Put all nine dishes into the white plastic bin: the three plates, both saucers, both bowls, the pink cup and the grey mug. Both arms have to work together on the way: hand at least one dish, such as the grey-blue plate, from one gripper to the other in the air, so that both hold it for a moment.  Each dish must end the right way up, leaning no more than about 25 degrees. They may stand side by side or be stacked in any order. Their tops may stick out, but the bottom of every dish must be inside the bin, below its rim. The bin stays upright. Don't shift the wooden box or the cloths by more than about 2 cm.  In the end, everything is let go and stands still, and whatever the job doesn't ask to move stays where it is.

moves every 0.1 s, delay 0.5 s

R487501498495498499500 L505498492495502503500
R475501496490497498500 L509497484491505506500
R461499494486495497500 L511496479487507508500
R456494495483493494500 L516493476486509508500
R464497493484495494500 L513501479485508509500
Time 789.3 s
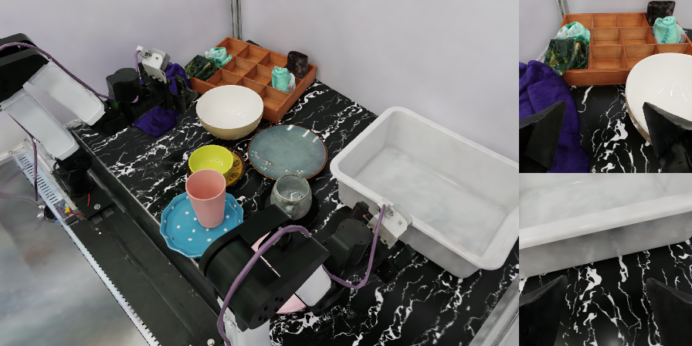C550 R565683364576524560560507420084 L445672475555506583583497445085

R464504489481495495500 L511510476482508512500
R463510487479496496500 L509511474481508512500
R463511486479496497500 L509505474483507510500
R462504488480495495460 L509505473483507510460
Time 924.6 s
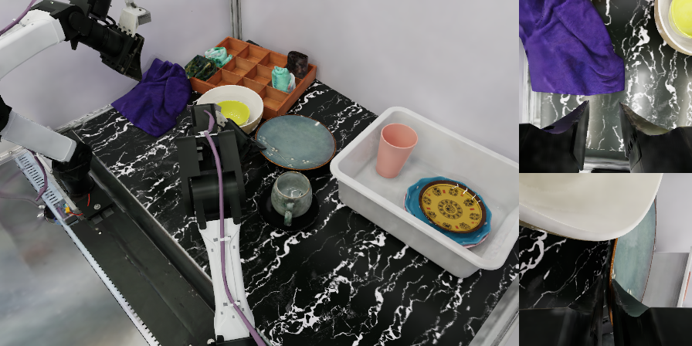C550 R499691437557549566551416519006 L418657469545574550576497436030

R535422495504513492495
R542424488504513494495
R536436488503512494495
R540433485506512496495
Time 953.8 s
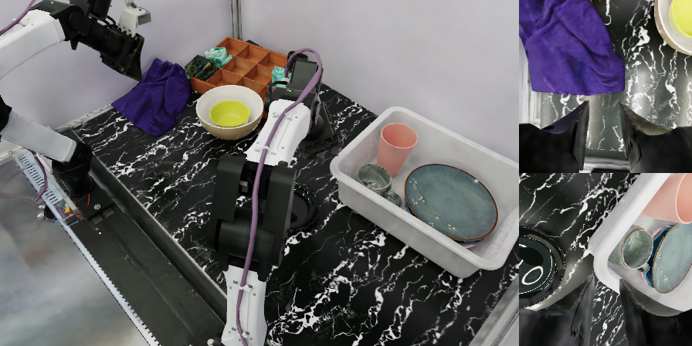C550 R533663404542577548586449505026 L418657469545574550576497436030

R470519487496507488500
R478518487495507489500
R476523486494506489500
R472523486495506488500
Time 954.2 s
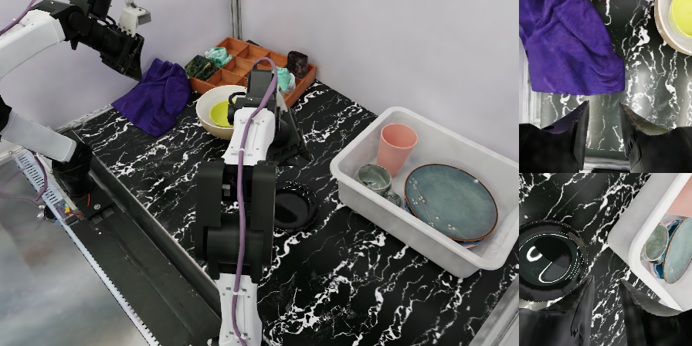C550 R519666403549574546582443506026 L418657469545574550576497436030

R466522485496505487500
R474517487497504489500
R475518487498504488500
R476518488499505487500
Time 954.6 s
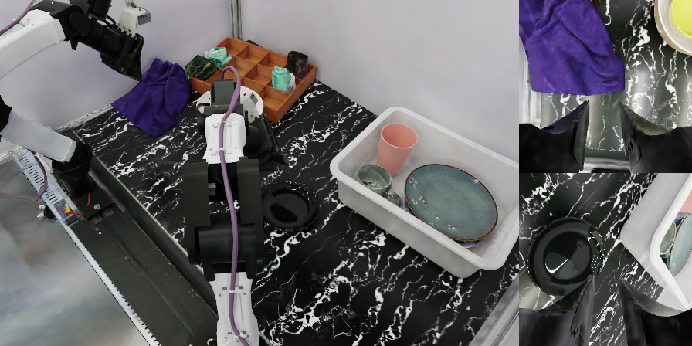C550 R508669402555571545577437505026 L418657469545574550576497436030

R474519489500505486500
R474526488499504486500
R482525489499504486500
R491521490500505487500
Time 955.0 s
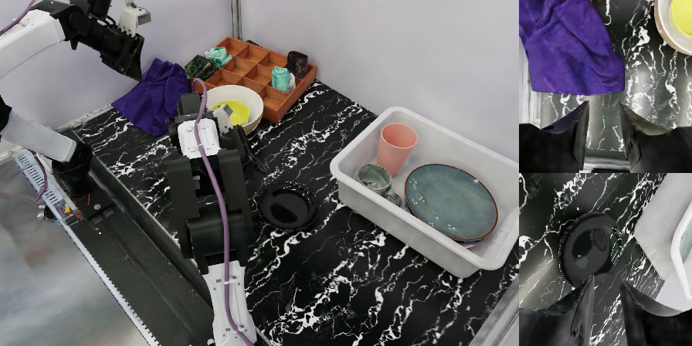C550 R496675400559568544573432507026 L418657469545574550576497436030

R497517491500505488500
R504513493501504490500
R508508496501502491500
R511506498501501492500
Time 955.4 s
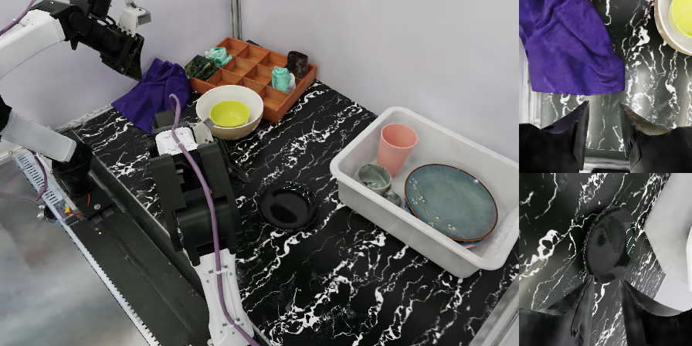C550 R487682398564564542568427507026 L418657469545574550576497436030

R511507499501501493500
R511507500500501494500
R513507500500501494500
R515508500499501493500
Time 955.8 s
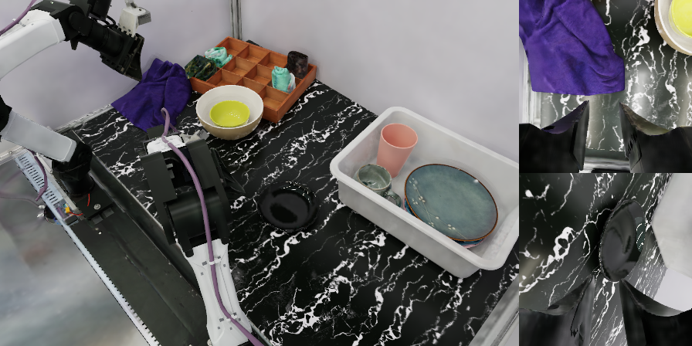C550 R485688396569560540564423505026 L418657469545574550576497436030

R514508499498500493500
R511505499498500493500
R509503498498500493500
R508503497498500493500
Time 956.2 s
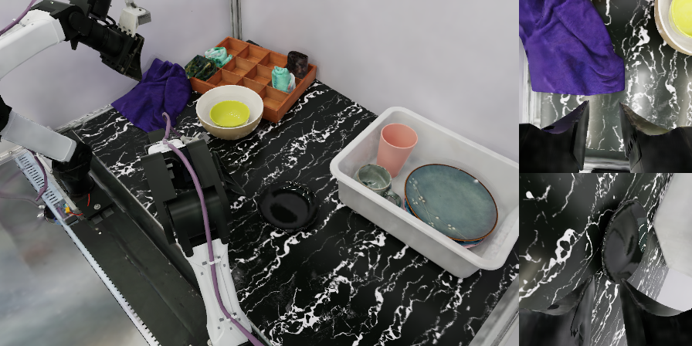C550 R485690397569560541564423503026 L418657469545574550576497436030

R508503497498501493500
R509503496497501493500
R509502496497501493500
R509502496497501493500
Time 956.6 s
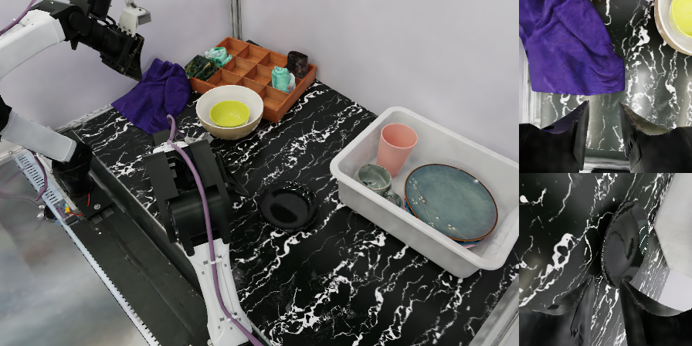C550 R487691397569559541564423502026 L418657469545574550576497436030

R509502496498501493500
R509502496498501493500
R509502496498501493500
R509502496498501493500
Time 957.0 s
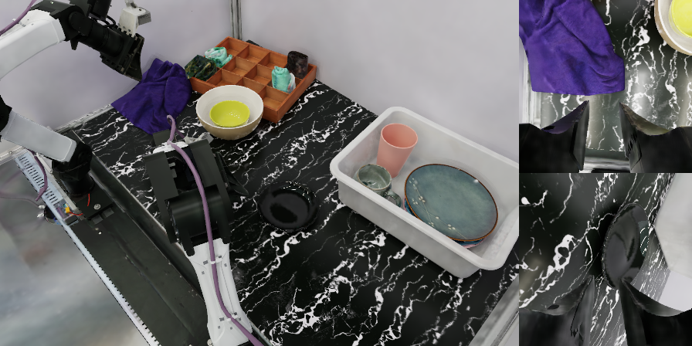C550 R487692397569559542564423502026 L418657469545574550576497436030

R509502496497501493500
R508502496497501494500
R506501497498500496500
R504499498499500497500
R504498498499500497500
R503497499
R503497499
R503498499
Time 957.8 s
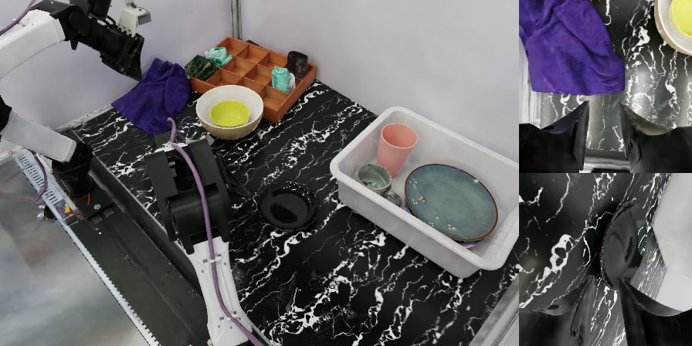C550 R488692397571557541562421503026 L418657469545574550576497436030

R503498499
R502498499
R503498499
R503498499
R503498499
R503498499
R508508499499500497500
R513519499498501497500
R518522499498501496500
R520521501499501495500
R519515503500500496500
R517511505
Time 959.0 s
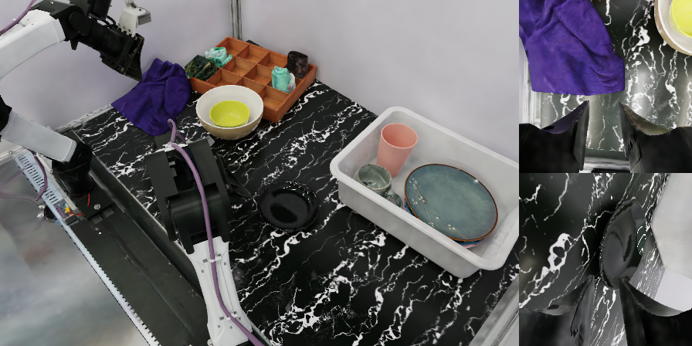C550 R489693397572557540561421503026 L418657469545574550576497436030

R514510506501499500500
R512512506500499502500
R506509505500498503500
R501507505500498503500
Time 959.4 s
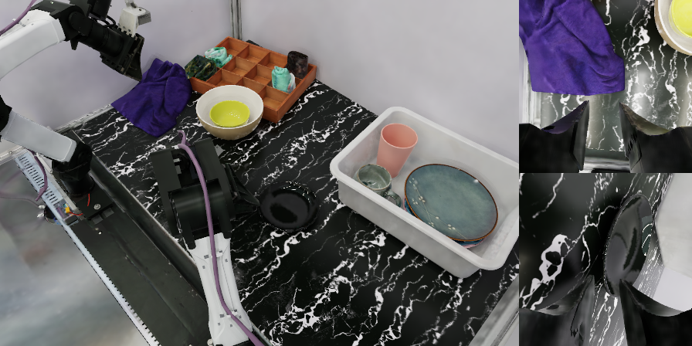C550 R495699395575555537558419505026 L418657469545574550576497436030

R497506503500498503474
R495505503500498503474
R495505502500498503483
R496504502
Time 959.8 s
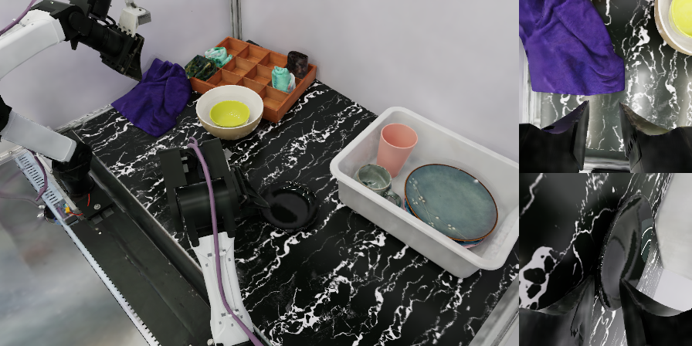C550 R500701396576554537556418504026 L418657469545574550576497436030

R497502502
R497500503
R496484503503500498497 L510501498499501502500
R495469504505501496497 L519502497499501504500
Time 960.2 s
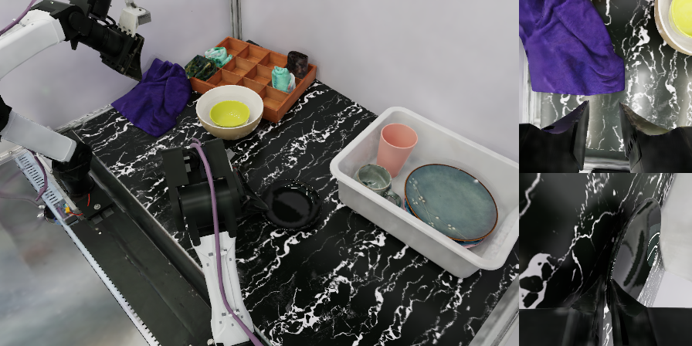C550 R501702396575555538557418505004 L418657469545574550576497436030

R494460504506501495497 L524503497498500505500
R497449496507502494497 L532501494498500506500
R500440491508503494497 L535499493499499507500
R503437485508503493497 L538498490499499507500
